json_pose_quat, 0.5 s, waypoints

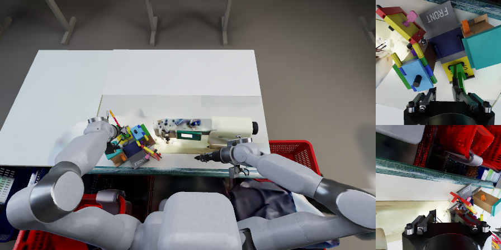R 346 -42 208, 17 62 -77, -31 77 55, 21. L 480 348 206, 41 3 -91, -23 97 -7, 30. Camera 59 -20 1171, 43 3 -90, 2 -100 -2
{"right": {"position": [0.346, -0.042, 0.208], "rotation": [0.132, -0.122, 0.932, 0.315], "gripper": 0.021}, "left": {"position": [0.480, 0.348, 0.206], "rotation": [0.209, -0.120, 0.970, -0.010], "gripper": 0.030}}

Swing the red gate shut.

{"right": {"position": [0.346, -0.042, 0.207], "rotation": [0.131, -0.122, 0.932, 0.315]}, "left": {"position": [0.433, 0.271, 0.201], "rotation": [0.227, -0.318, 0.920, -0.002], "gripper": 0.032}}
